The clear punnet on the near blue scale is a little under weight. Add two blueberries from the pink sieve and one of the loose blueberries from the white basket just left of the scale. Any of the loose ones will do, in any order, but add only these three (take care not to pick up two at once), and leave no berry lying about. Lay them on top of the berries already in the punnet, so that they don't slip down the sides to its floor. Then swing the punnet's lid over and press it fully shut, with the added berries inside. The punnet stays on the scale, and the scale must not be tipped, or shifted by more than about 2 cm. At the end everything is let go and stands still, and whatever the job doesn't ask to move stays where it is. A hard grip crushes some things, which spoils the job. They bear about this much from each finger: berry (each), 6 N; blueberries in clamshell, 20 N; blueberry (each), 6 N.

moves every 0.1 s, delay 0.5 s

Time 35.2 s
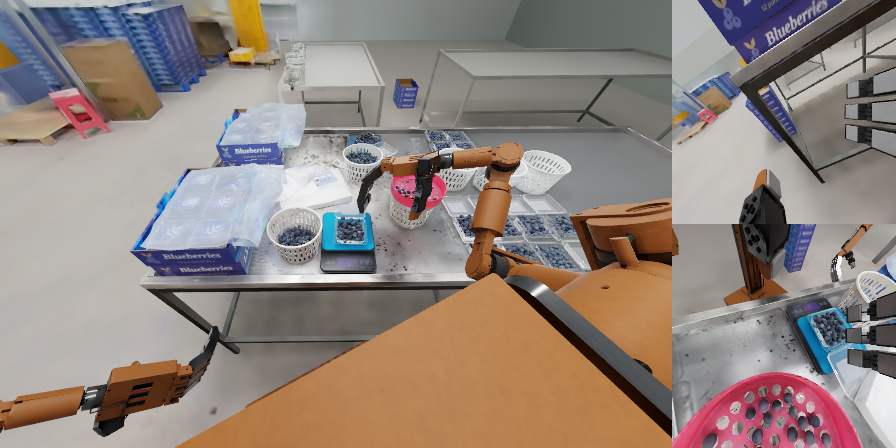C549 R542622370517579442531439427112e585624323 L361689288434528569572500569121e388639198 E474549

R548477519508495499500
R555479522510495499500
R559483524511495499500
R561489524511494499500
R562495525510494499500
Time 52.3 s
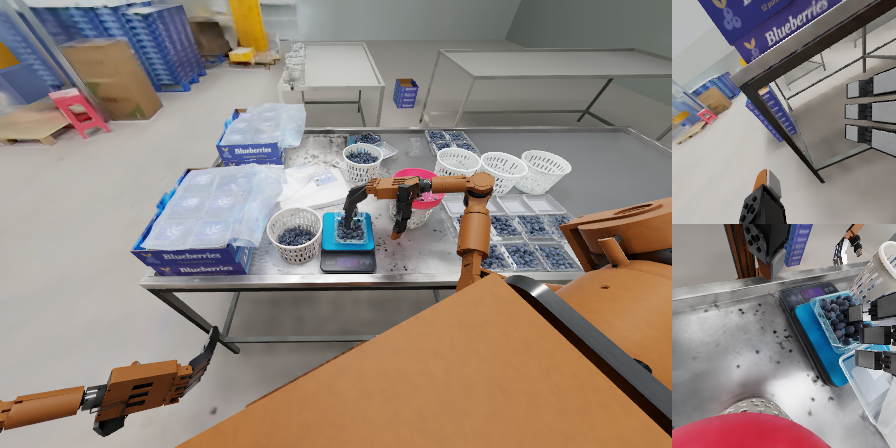C549 R533642368516580443531441426112e578631311 L361689288434528569572500569121e388639198 E474549

R500489506
R500484508
R500481510
R500479507
R500478503
R500474500
R500471498
R500477498
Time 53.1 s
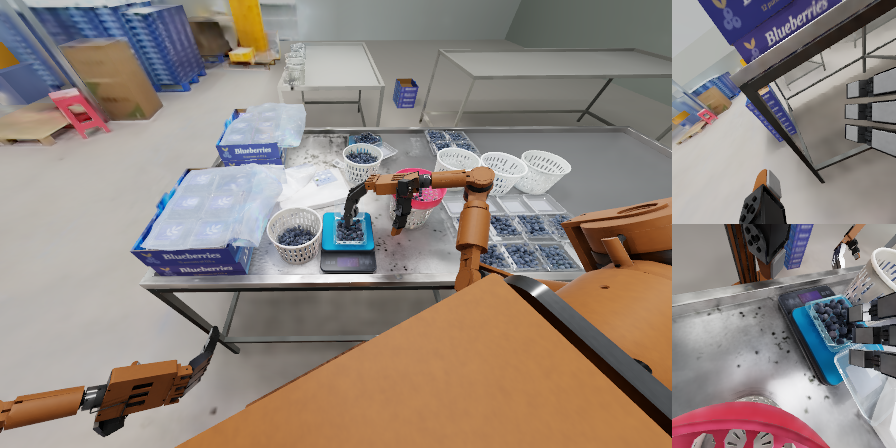C549 R532638370517579441531439427112e577629314 L361689288434528569572500569121e388639198 E474549

R500484499
R500492499
R500498500
hold
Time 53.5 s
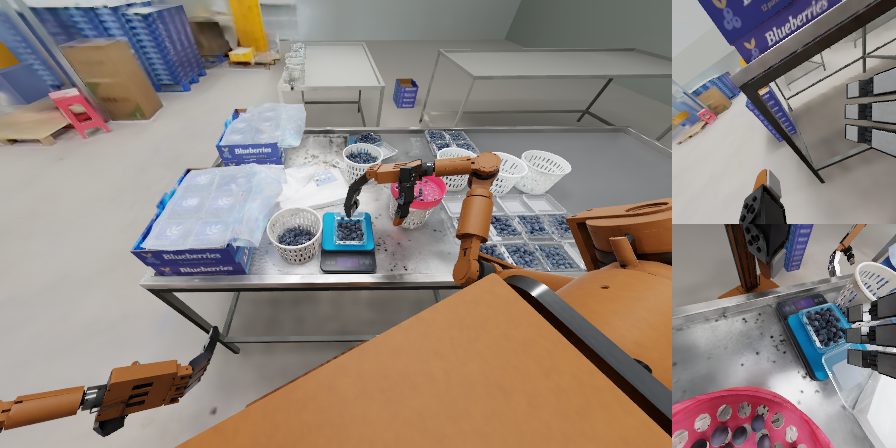C549 R532627371517579441531439427112e577626320 L361689288434528569572500569121e388639198 E474549

hold
R490496495502497496500
R480492491504495493500
R466488486507492490500
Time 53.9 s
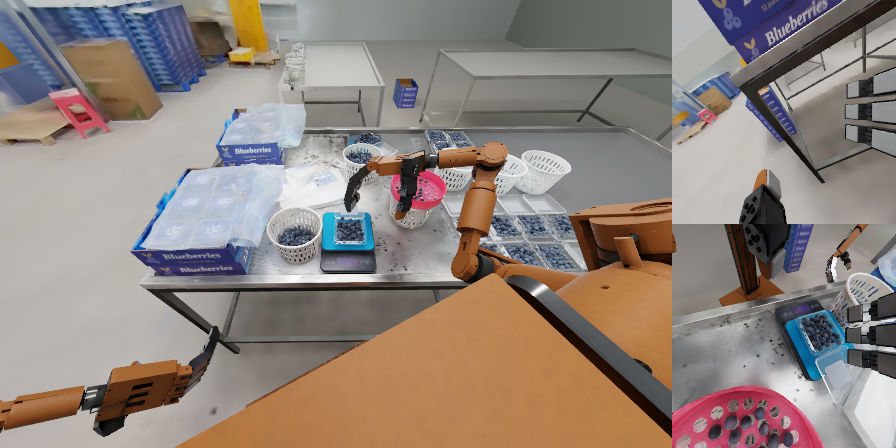C549 R532621370517579442531439427112e576624323 L361689288434528569572500569121e388639198 E474549

R456487482509490486500
R451487479509489485500
R450488479510489485500
R453490480509490486500
R455491481508491487500
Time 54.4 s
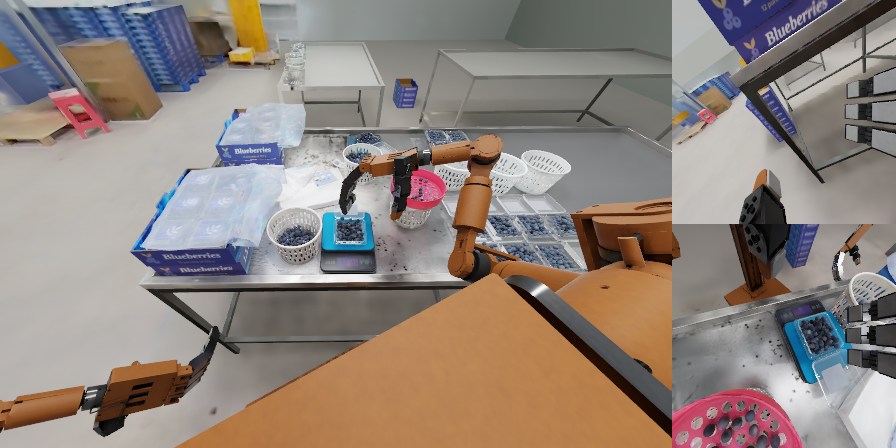C549 R526620368527580446530440426112e572622324 L361689288434528569572500569121e388639198 E474549

R468494487506493491500
R479496491504495494500
R489498496502498497500
R494498498501499499500
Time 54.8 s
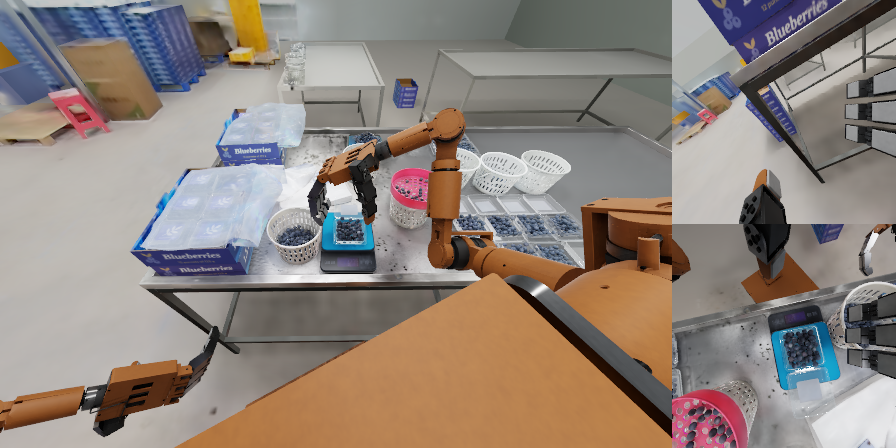C549 R506615359551577463530444423112e559616328 L361689288434528569572500569121e388639198 E474549

R497499499
hold
hold
hold
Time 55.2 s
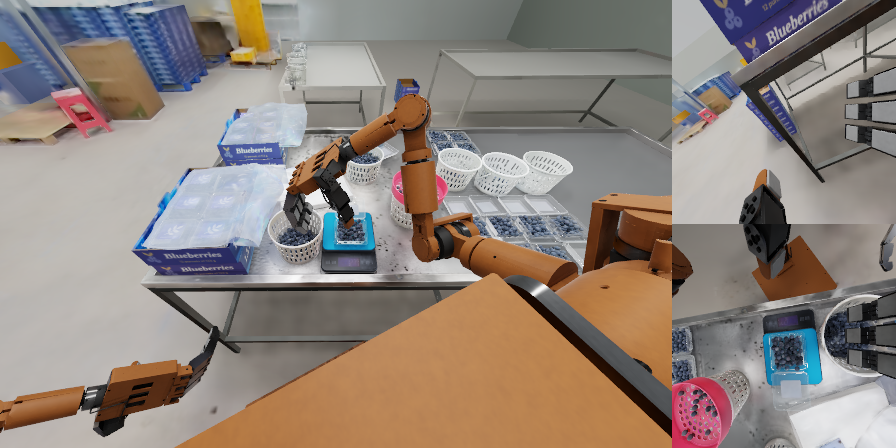C549 R493613353564573474530446422112e549610330 L361689288434528569572500569121e388639198 E474549

R502502505500495500500
R505505511500491500500
R505506515500487500500
R505507518500485500500
R505513517500487500500
R504520515499488500500
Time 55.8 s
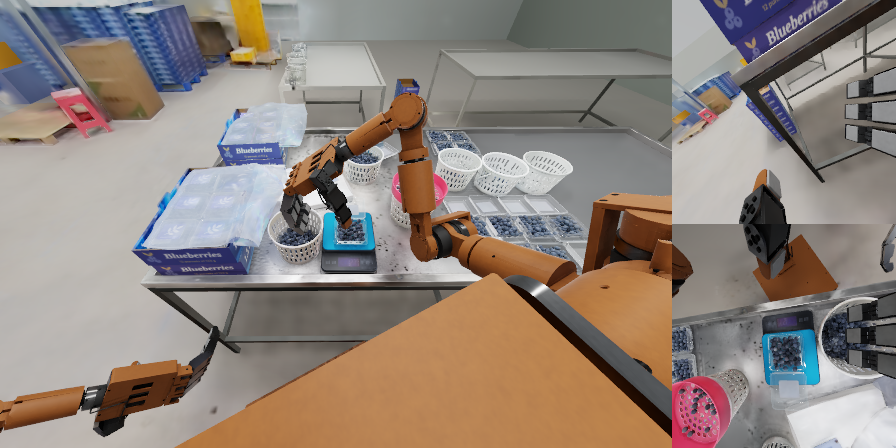C549 R492613353565572476531446422112e548609330 L361689288434528569572500569121e388639198 E474549

R502528507499494500500
R500534500
R500528499
R501520500
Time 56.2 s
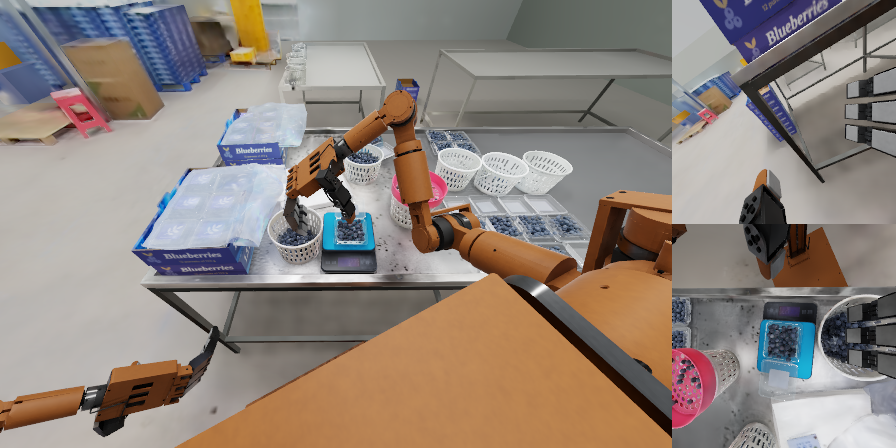C549 R494616360568572490546447429112e550607333 L361689288434528569572500569121e388639198 E474549

R500512500
R500506500
R500502500
hold
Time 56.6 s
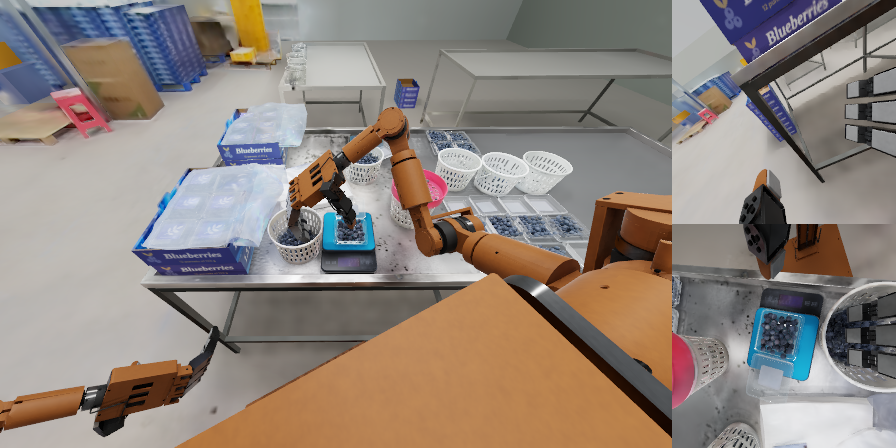C549 R495628363569572495552446433112e552609332 L361689288434528569572500569121e388639198 E474549

hold
hold
R500505499
R500509499
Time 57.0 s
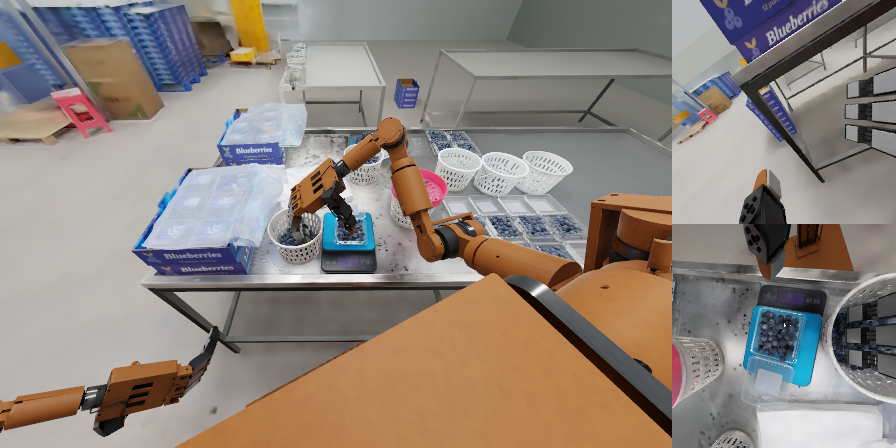C549 R495633363569572495551446433112e553612330 L361689288434528569572500569121e388639198 E474549

R500511499
R500511500
R500509500
R500508500
R500506500
R500505500
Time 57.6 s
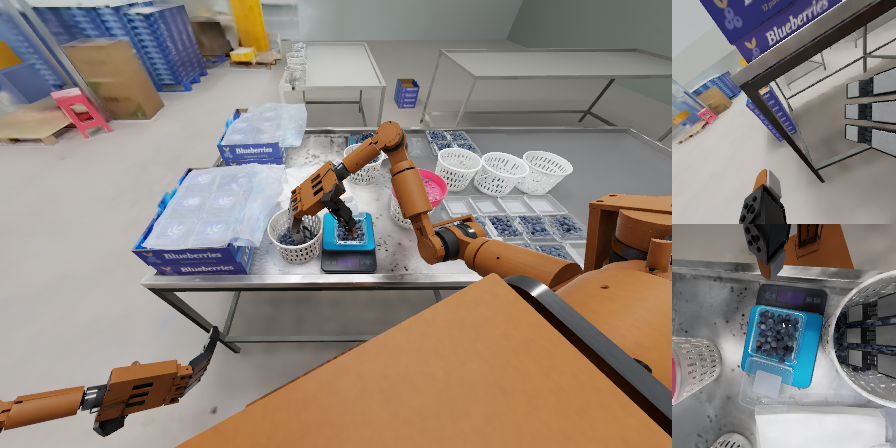C549 R495635362569572495551446433112e554613330 L361689288434528569572500569121e388639198 E474549

R500504500
R500503500
hold
hold
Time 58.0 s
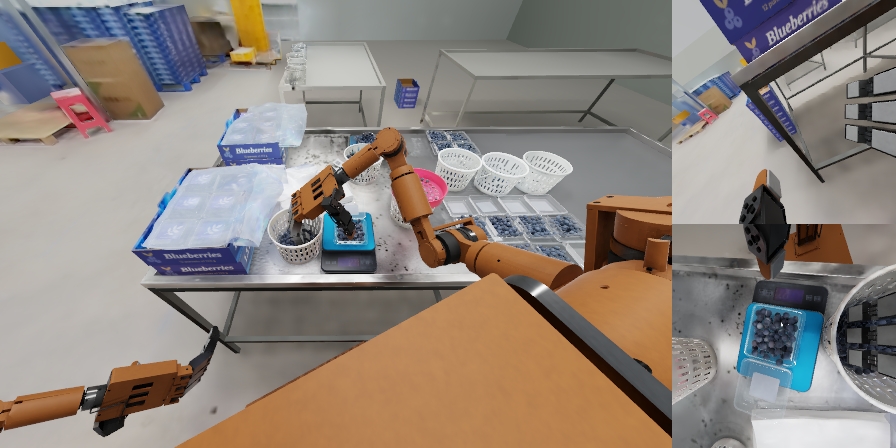C549 R495639362569573495552446433112e554615328 L361689288434528569572500569121e388639198 E474549

hold
hold
R500500502
R500500505
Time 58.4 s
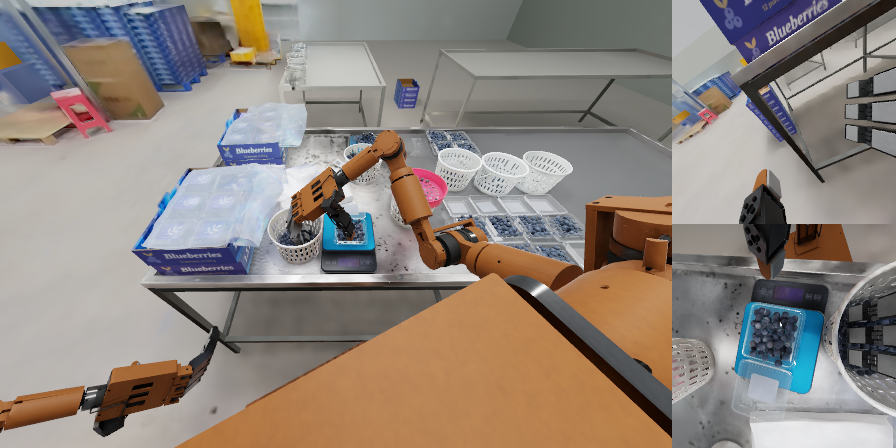C549 R495640362569573495552446433112e555615328 L361689288434528569572500569121e388639198 E474549

R500500503
hold
hold
hold
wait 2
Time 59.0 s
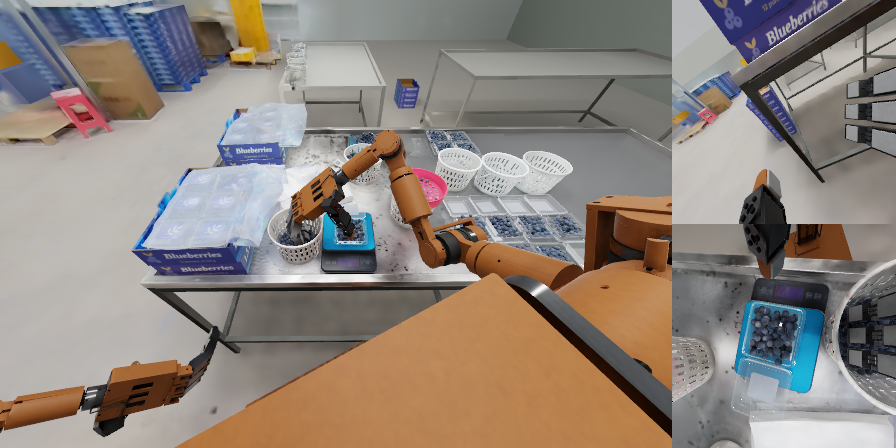C549 R495640363569572495552446434112e555615328 L361689288434528569572500569121e388639198 E474549

R500502500
R501504499
R501503499
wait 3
R500496500
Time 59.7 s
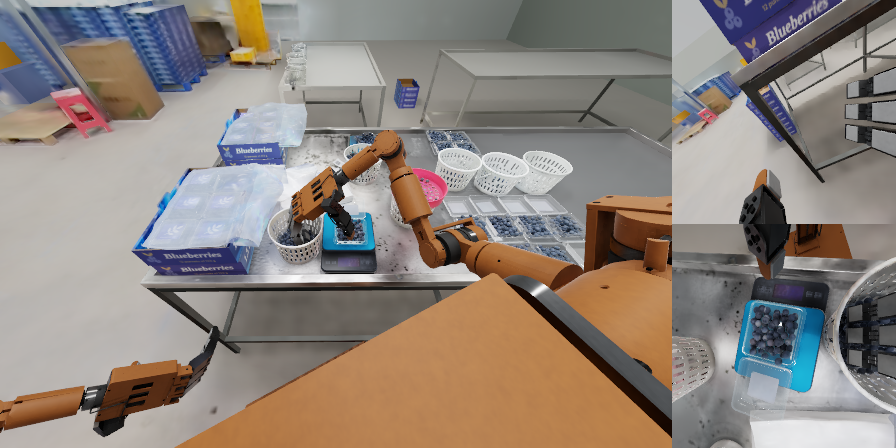C549 R495640363569573495552446433112e555615328 L361689288434528569572500569121e388639198 E474549

R500493500
R500487500
R500481500
R499468498500502500500
R499458496500504500500
R499455496500505502500
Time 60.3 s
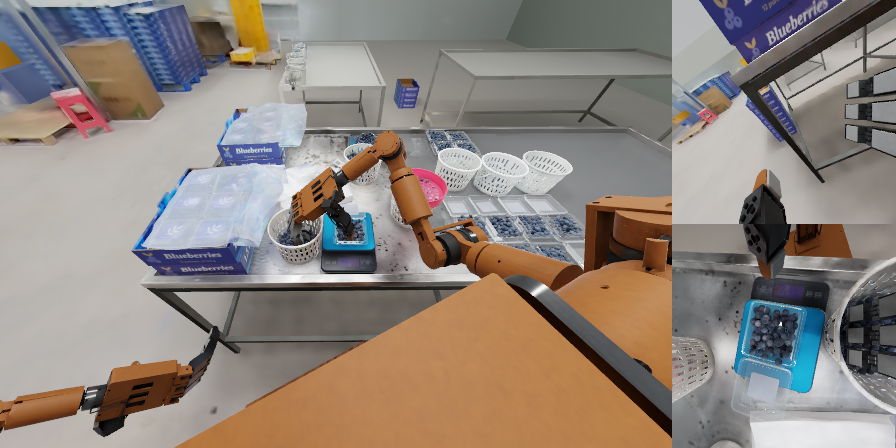C549 R495641363569572495552446433112e555615328 L361689288434528569572500569121e388639198 E474549

R500456496500506503500
R503476495497509508500
R506496494494511514500
R506504492493511515500
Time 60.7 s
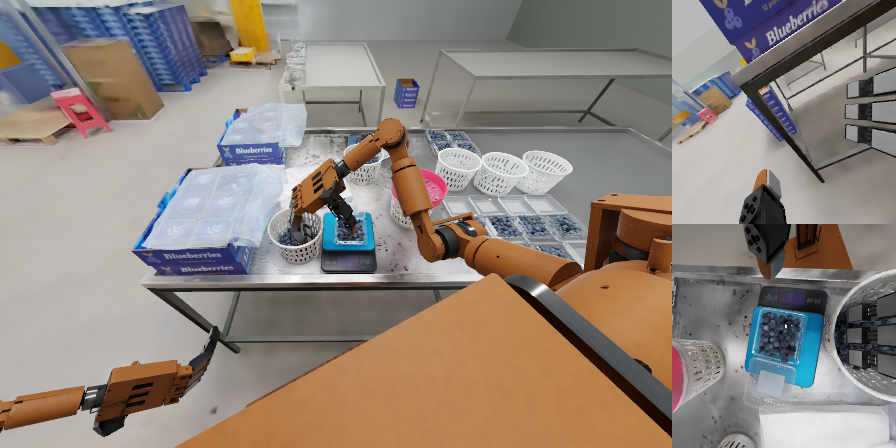C549 R496630363569572492549445432112e553611331 L361689288434528569572500569121e388639198 E474549

R505506491494511515500
R503505493495508512500
R502504494496506508500
R501502496498503504500
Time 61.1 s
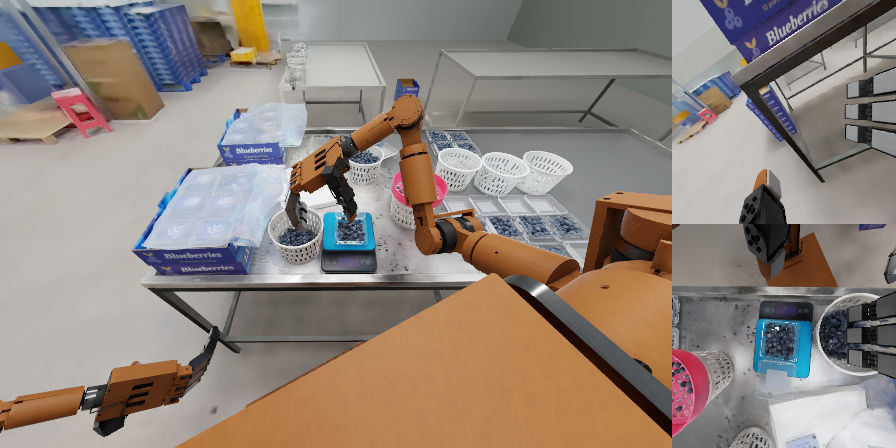C549 R495616360560578483546448429112e552610332 L361689288434528569572500569121e388639198 E474549

hold
hold
hold
hold
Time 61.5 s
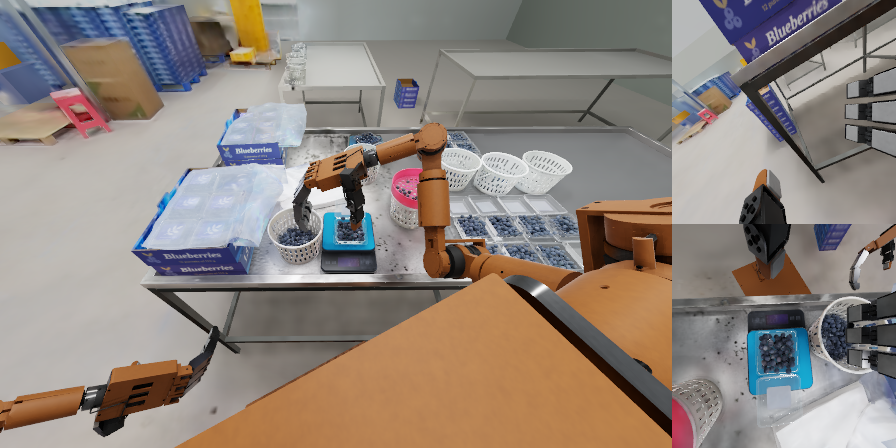C549 R498619358542585468545450426112e557620323 L361689288434528569572500569121e388639198 E474549

R509500503498502501500
R519500506497504501500
R530501509496505502500
R538501512495507503500
R541501513494508503500
R541501513494508503500
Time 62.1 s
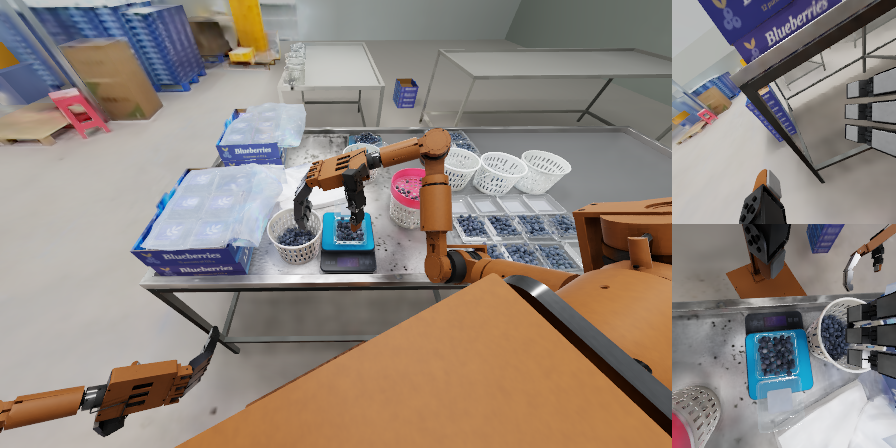C549 R498618357538586466545451426112e559621321 L361689288434528569572500569121e388639198 E474549

R540502512494507502500
R538503512495507502500
R535504511495507503500
R532504510495506502500
